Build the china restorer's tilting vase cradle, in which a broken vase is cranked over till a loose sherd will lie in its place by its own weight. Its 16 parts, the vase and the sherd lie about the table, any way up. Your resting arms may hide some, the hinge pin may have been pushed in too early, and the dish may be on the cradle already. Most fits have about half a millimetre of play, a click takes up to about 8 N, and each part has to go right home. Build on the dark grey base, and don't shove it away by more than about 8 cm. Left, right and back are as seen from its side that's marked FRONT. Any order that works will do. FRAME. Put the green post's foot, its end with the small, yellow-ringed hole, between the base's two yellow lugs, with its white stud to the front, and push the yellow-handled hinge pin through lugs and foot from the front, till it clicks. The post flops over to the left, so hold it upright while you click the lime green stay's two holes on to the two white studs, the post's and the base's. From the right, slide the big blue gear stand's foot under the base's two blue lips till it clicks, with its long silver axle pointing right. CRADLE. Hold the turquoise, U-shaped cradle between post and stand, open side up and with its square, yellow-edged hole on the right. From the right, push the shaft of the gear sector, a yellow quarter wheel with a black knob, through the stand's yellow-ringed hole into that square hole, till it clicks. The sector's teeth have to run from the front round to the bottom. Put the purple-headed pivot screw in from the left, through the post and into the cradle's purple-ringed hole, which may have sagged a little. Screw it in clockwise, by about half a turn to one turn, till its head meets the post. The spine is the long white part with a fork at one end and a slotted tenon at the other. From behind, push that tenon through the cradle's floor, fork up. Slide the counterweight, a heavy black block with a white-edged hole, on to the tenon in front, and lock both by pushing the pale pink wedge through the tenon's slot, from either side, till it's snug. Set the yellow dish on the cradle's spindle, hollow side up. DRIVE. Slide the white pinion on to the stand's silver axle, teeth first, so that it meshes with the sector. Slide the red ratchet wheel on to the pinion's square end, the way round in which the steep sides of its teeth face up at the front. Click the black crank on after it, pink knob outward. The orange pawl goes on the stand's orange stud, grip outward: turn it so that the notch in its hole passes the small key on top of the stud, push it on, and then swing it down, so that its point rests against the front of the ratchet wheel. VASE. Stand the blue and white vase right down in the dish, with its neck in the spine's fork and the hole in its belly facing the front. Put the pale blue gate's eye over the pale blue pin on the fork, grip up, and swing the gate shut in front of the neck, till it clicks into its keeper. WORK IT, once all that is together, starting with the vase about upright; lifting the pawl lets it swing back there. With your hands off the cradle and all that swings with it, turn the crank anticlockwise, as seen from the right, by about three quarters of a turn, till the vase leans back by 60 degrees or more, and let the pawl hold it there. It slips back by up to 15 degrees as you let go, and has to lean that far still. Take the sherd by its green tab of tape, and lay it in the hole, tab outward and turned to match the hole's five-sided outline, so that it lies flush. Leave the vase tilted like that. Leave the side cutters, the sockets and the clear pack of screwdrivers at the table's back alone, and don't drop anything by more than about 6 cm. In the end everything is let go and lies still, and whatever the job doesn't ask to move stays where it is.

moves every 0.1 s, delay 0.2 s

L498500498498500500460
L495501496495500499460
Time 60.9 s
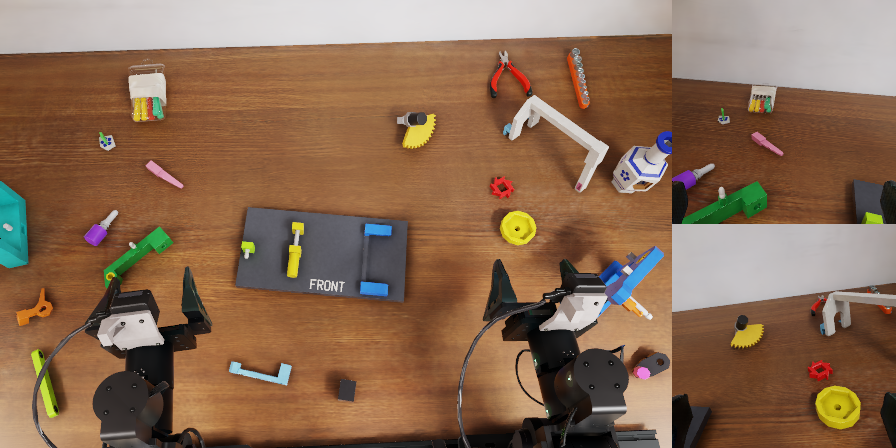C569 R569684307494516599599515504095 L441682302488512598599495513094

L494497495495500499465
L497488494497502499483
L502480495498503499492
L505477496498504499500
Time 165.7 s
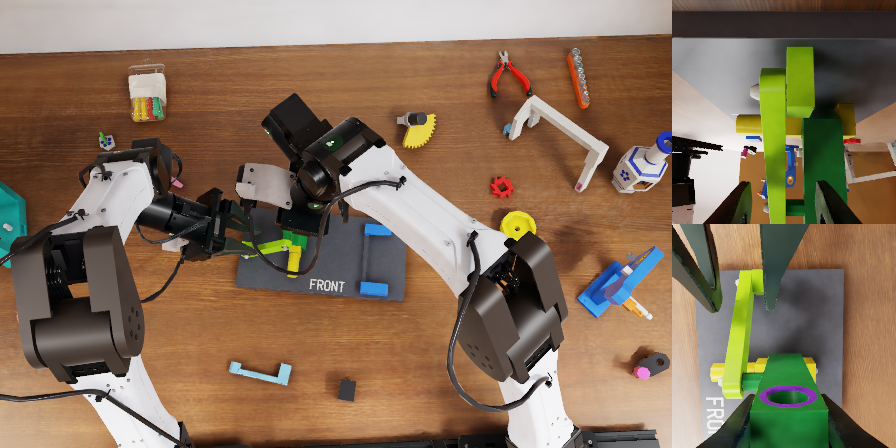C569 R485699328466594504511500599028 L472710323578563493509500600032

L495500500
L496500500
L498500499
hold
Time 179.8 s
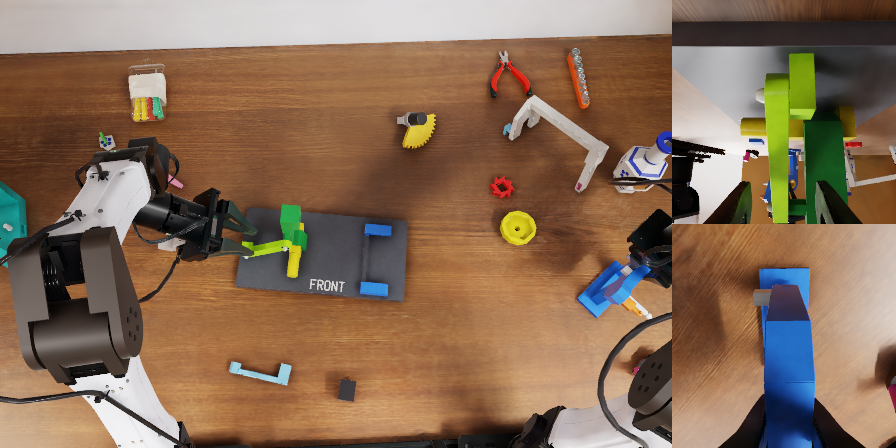C569 R614700309501600500565499424016 L470710322576564493510500600032

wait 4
R495485502500499500490
R491470505500498500490
R481468515501494499490
R475470530505491497490
R468475534506489497490
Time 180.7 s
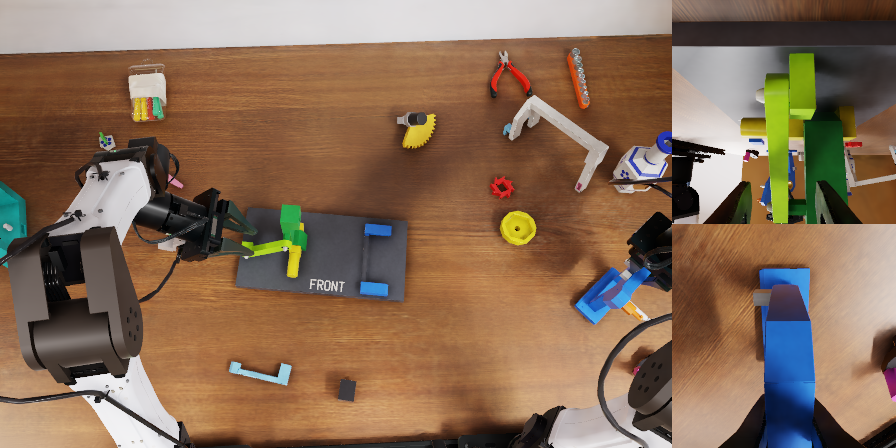C569 R612698307498600496566498425016 L470710322576564493510500600032

R464479529504490498490
R463481527504490498490
R462483526503490499490
R461484524503490499490
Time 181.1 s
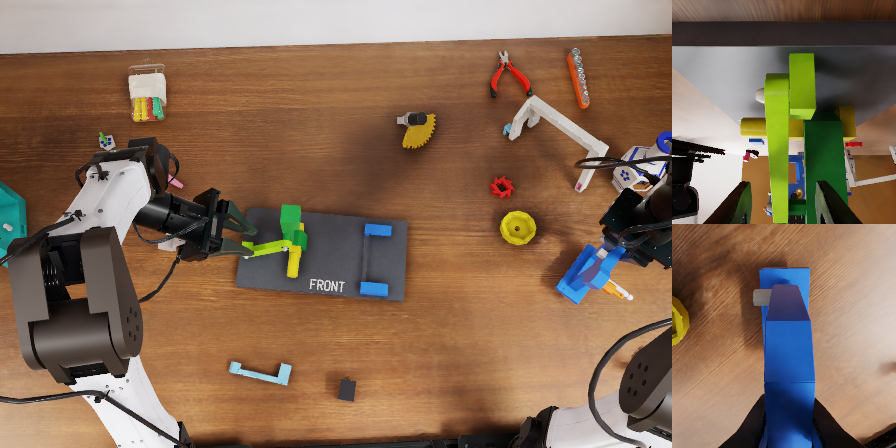C569 R602694315500600498575499434016 L470710322576564493510500600032

R460485523503491499490
R459487520503491500490
R458487518502491500490
R456487516502491500490
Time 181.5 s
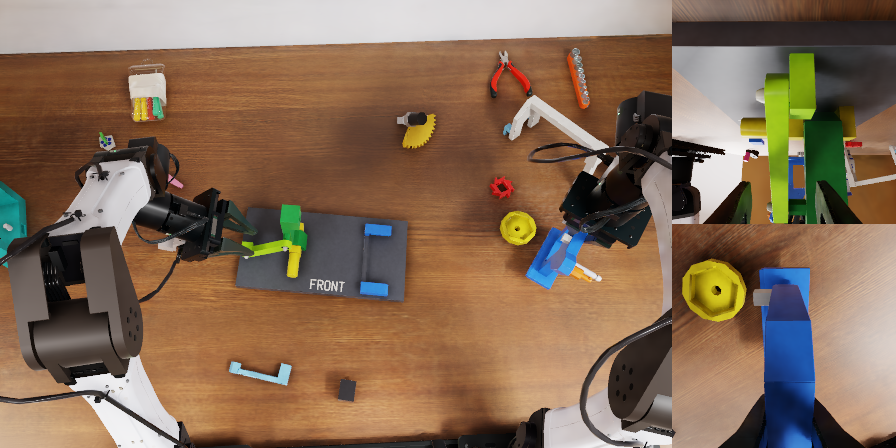C569 R588692321500600499584499445016 L470710322576564493510500600032

R456488515503491500490
R455488512503491500490
R455488509503491500490
R454488508502491500490
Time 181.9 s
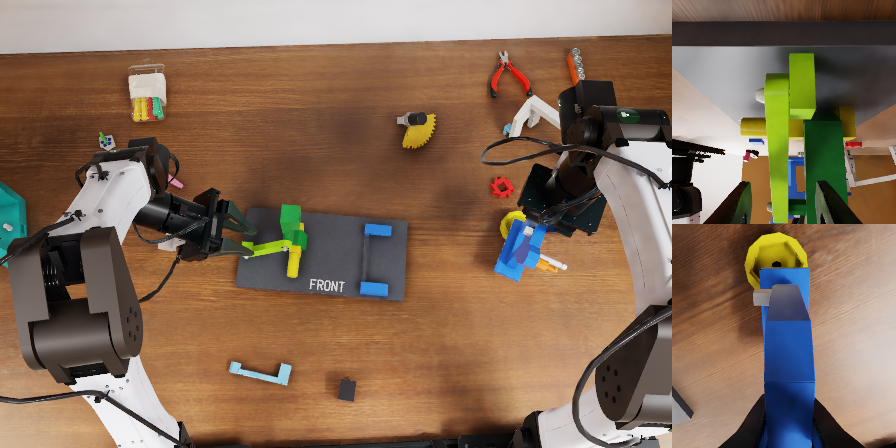C569 R574691323500600499590499456016 L470710322576564493510500600032

R454488505502491500490
R454488504502491500490
R454489502503491501490
R454489500503491501490
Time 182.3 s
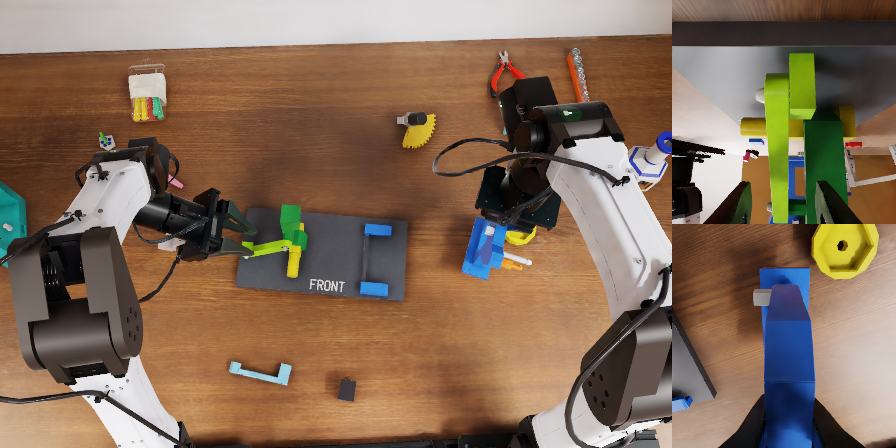C569 R560691323501600499595499468016 L470710322576564493510500600032

R456490498502491501490
R459490498502492501490
R467491499502494501490
R473494499502496501490
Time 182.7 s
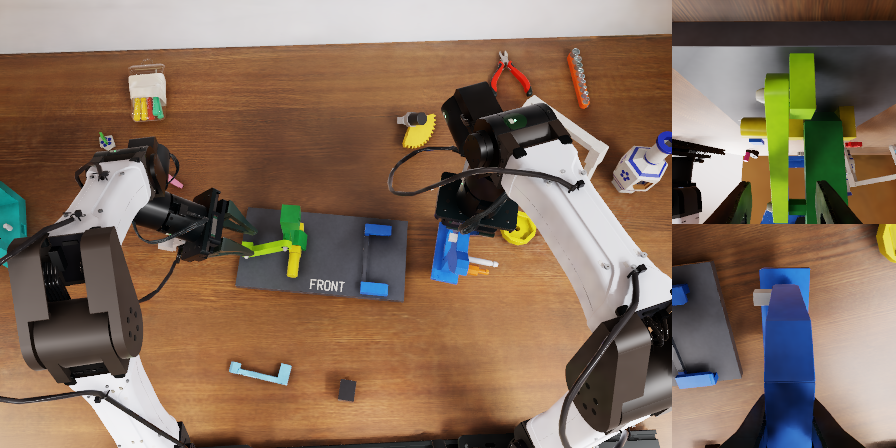C569 R546691321501600499598499479016 L470710322576564493510500600032

R478497500503497501490
R481499500502498501490
R483500500502498501490
R486502498
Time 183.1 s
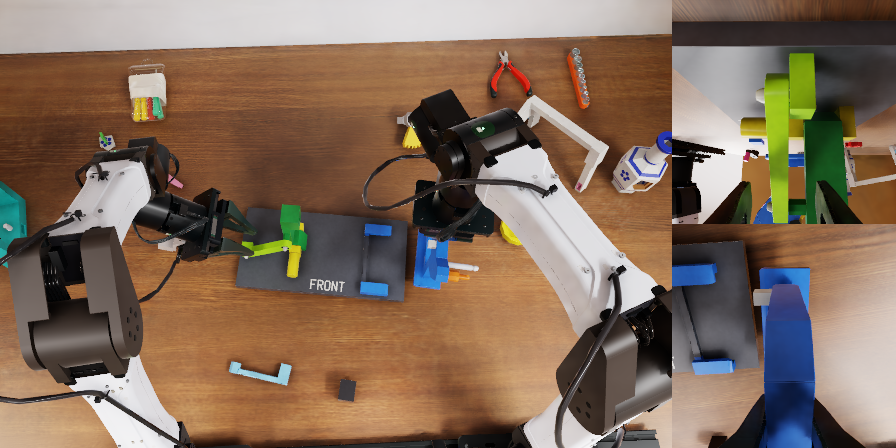C569 R539691320501600499599499485016 L470710322576564493510500600032

R487504497500498500490
R487504496
R487504497500498500490
R488504497
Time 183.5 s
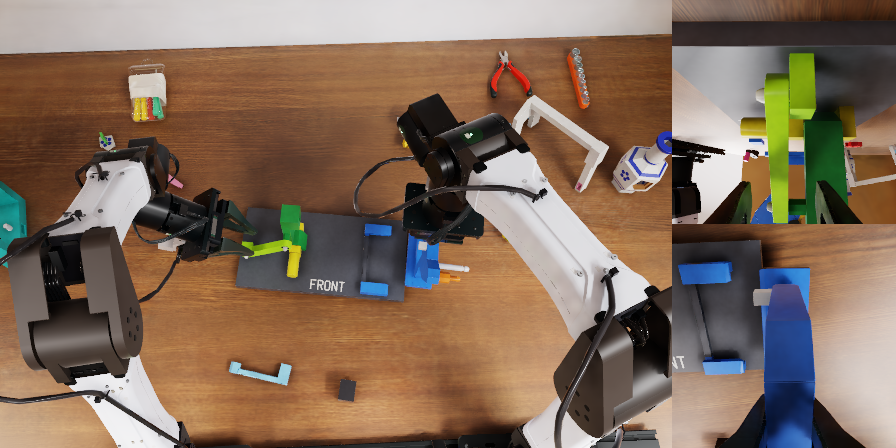C569 R537692319500600500599500487016 L470710322576564493510500600032

R491502498
R493501498
R493500499
R494500499
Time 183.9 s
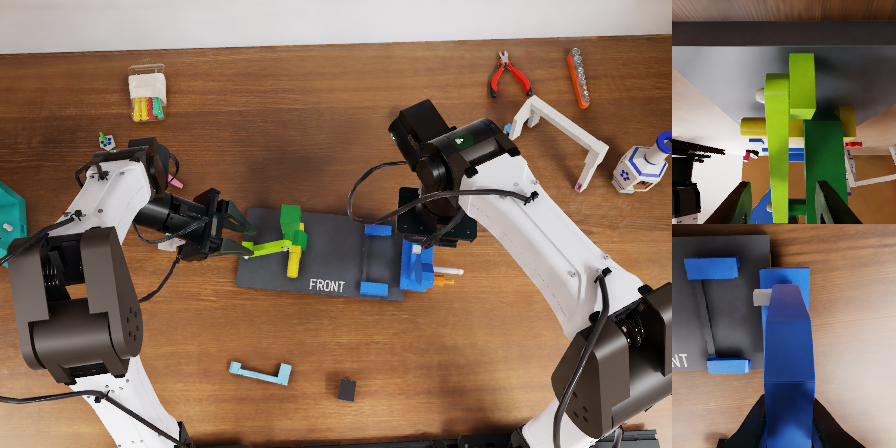C569 R535693318500600500599500488016 L470710322576564493510500600032

R493499499
R494499499
R495499500
R497498501
R498498502
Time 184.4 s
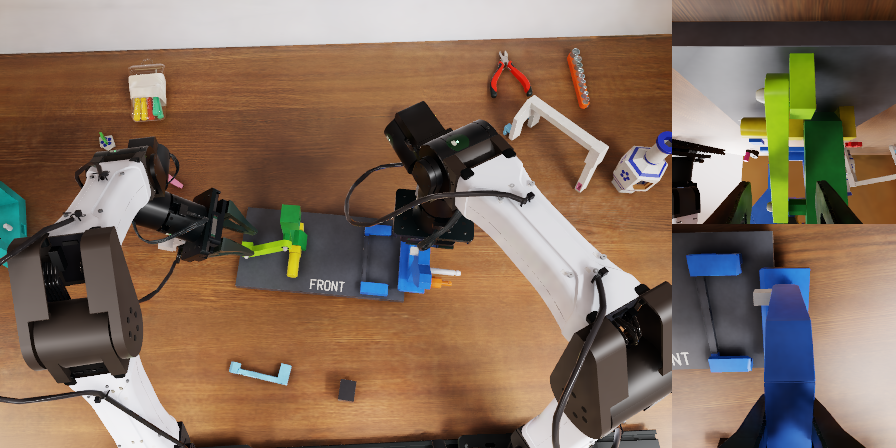C569 R534694318500600500599500488016 L470710322576564493510500600032

R498497502
R499497502
R499496502
R499497502
R499497502
R499498502
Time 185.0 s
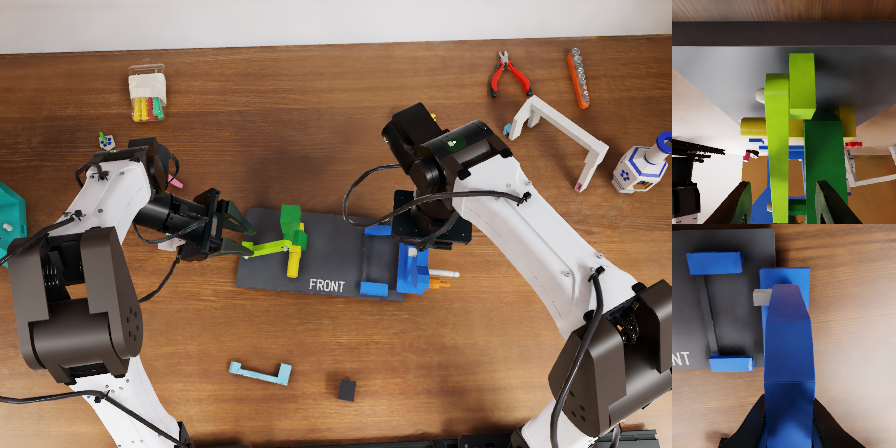C569 R533694318500600500599500488016 L470710322576564493510500600032

R500498501
hold
hold
hold
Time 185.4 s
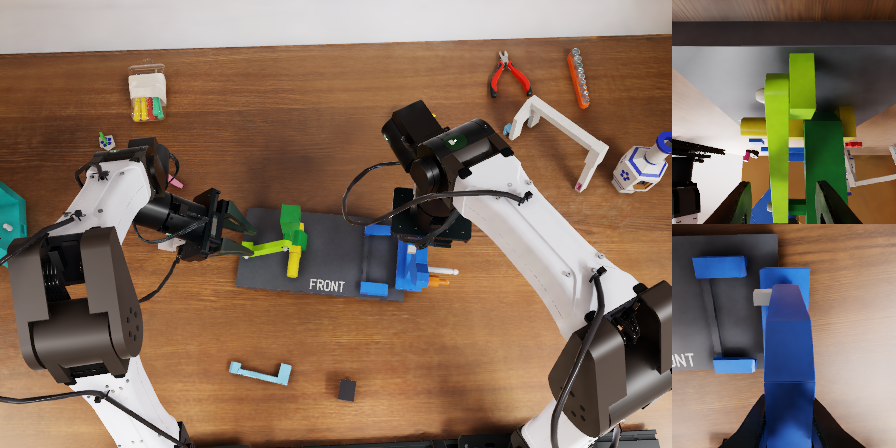C569 R533693318500600501599500488016 L470710322576564493510500600032

R500502500
R500505501
R498507500499499500490
R497509500
R496510499
R496511499500498500490
R498510498
R501509496
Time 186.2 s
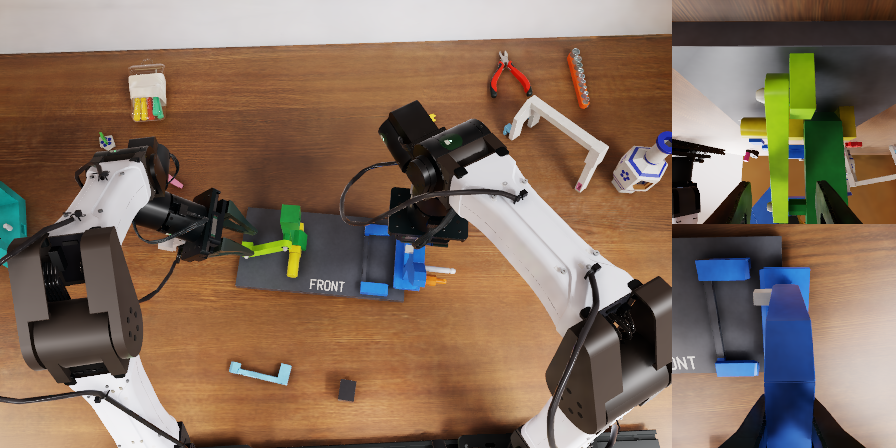C569 R532694319499600501599501489016 L470710322576564493510500600032

R503509494497500498490
R503510494497500498490
R503509495
R503509495
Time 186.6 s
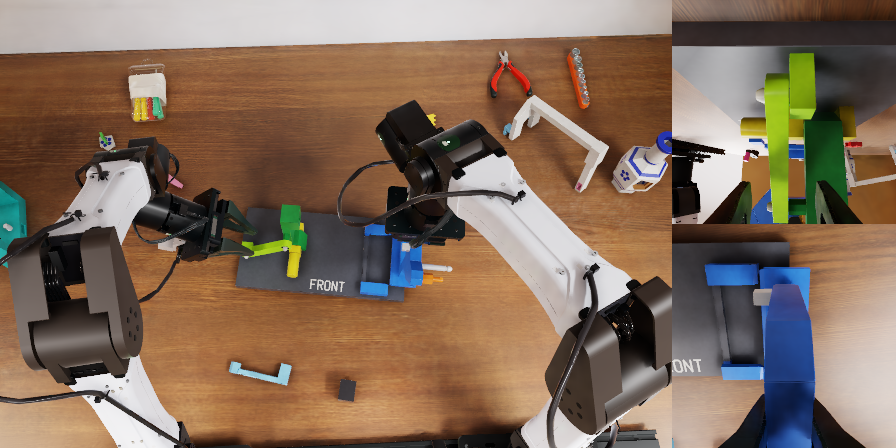C569 R531694320499600502599501489016 L470710322576564493510500600032

R503508495
R502506496
R501503498
hold
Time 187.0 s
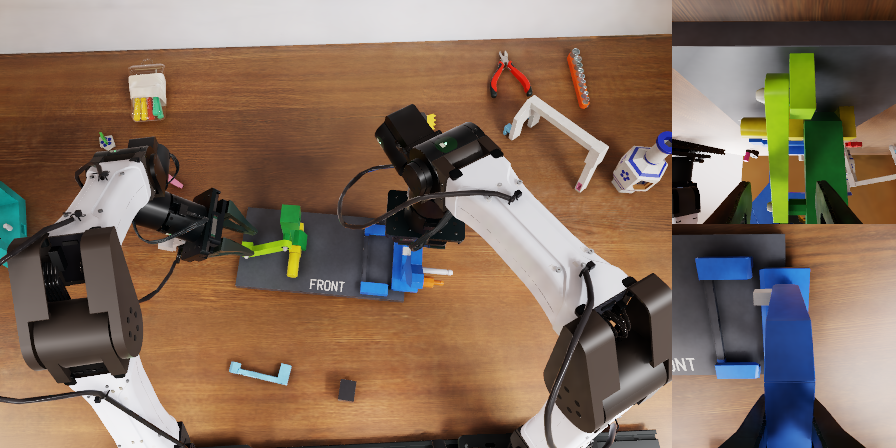C569 R532696319500600500599500489016 L470710322576564493510500600032

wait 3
R500500501
R499501501
R498501501
R497501501
R496501500
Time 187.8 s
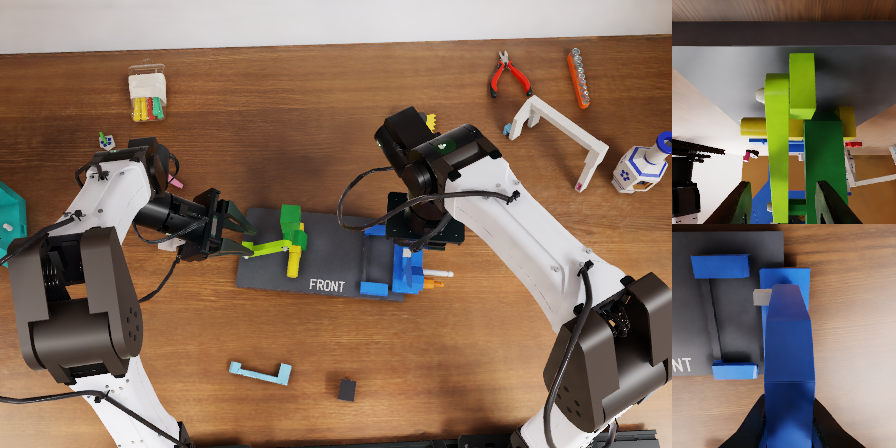C569 R532697318500600500599500490016 L470710322576564493510500600032

R496500501
R496500501
R496500501
R496500501
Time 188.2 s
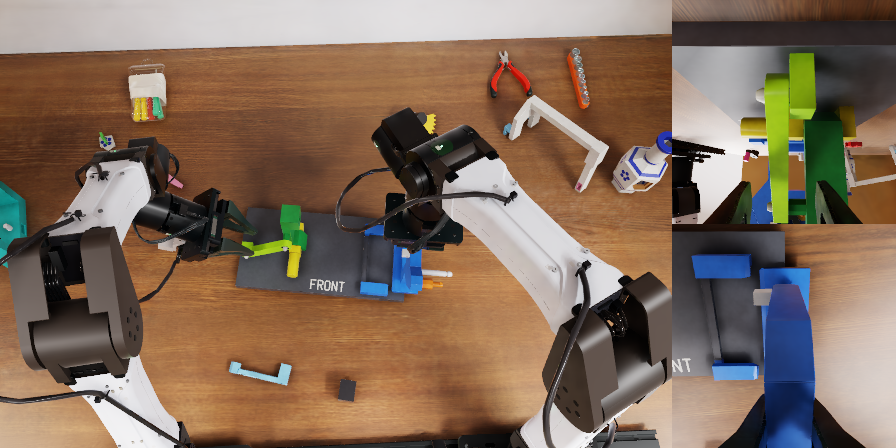C569 R531697318501600500599499490016 L470710322576564493510500600032

R496500501
R496500501
R496500501
R497500501
R498500502
R498500502
R498500501
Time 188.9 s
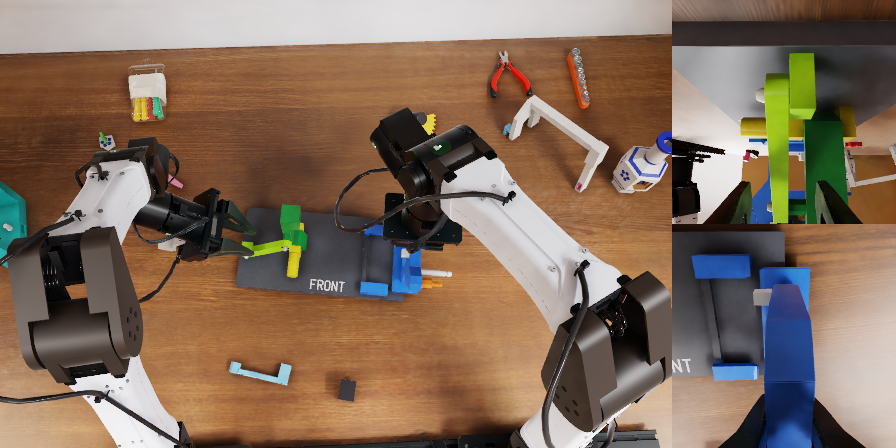C569 R531697318502600500599498490016 L470710322576564493510500600032

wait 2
R501500502501500502490
R503500503
R503500502
R502500502
R502500502
R502500502
R502501502
R503501499
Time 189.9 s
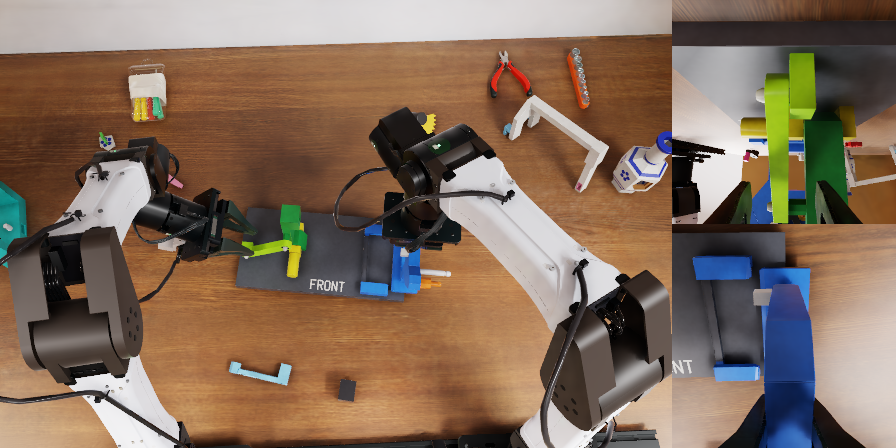C569 R531697319501600501599499489016 L470710322576564493510500600032

R504501499
R504501498
R503500498
R503500498
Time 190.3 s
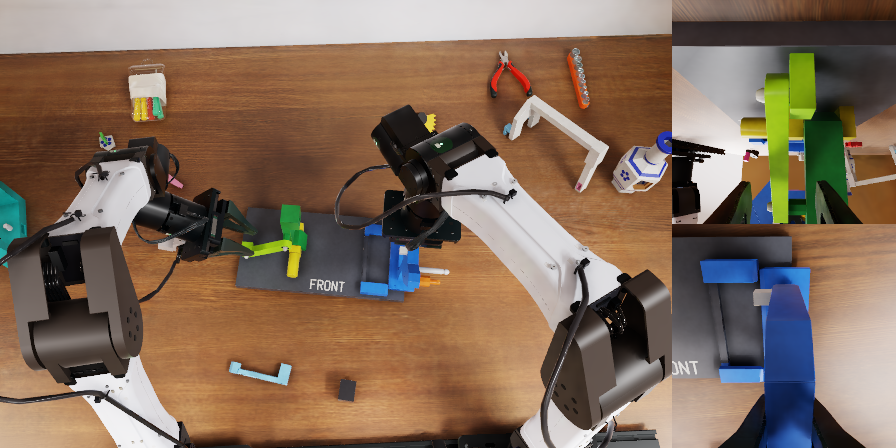C569 R530697319499600501599501490016 L470710322576564493510500600032

R503501499
R503501499
R502501499
R502501499
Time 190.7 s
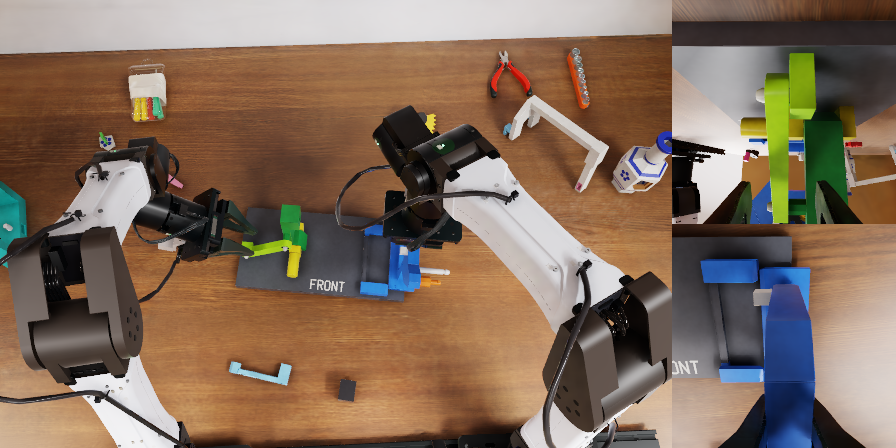C569 R531697319499600501599501490016 L470710322576564493510500600032

R502501499
R499501498
R496501497
R496501497
R497501497
R497501497
R497501498
R497501498
R497501498
R497501498
R497501498
R497501498
R497501498
R497501498
R497501498
R497501498
R497501498
R497501497
R497502496
R497502496
R497502496
R497502496
R497502497
R497502497
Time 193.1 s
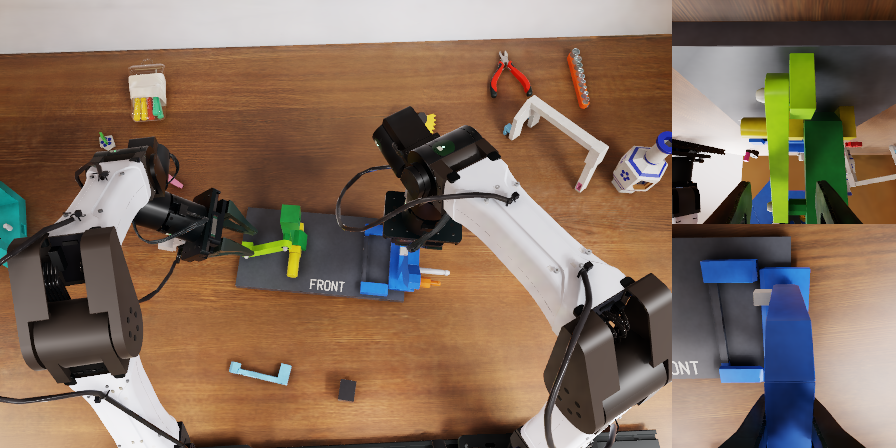C569 R531697319499600502599501489016 L470710322576564493510500600032

R497502497
R497502497
R497502497
R497502497
R497502497
R498502497
R498502497
R498502497
R498502496
R498503495
R498503496
R498503496
R497503496
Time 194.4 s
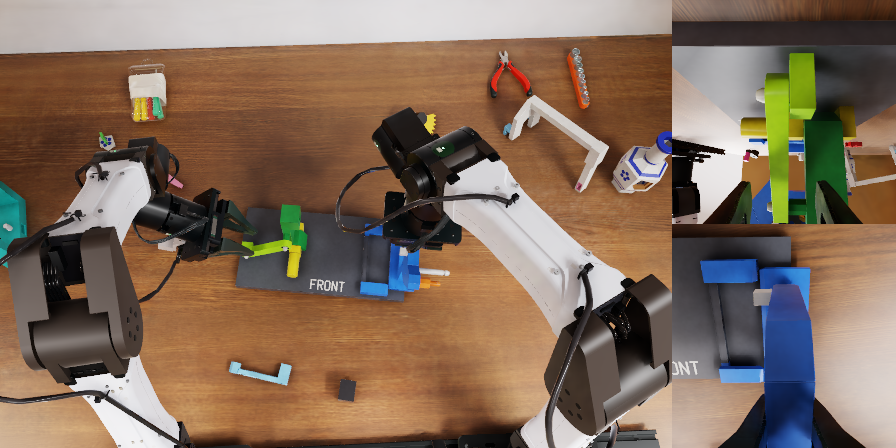C569 R531697319499600502599501489016 L470710322576564493510500600032

R497503496
R498503496
R498503496
R498503496
R498503496
R498503496
R498503496
R498503496
R498503496
R498503496
R498503496
R498504495
R498504495
R498504495
R497504496
R498504496
R498504496
